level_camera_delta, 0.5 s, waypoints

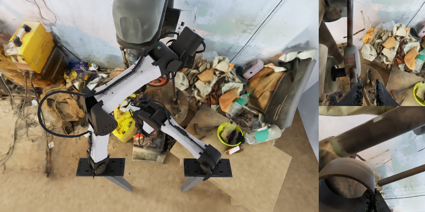R -90 957 614, 12 3 99, 42 -91 -2, 6. L 95 511 540, 22 58 79, 96 1 -28, 16. Camera 1338, 0 86 51, 100 0 0

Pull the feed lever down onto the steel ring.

R500503500499499494494 L500500500500500500499
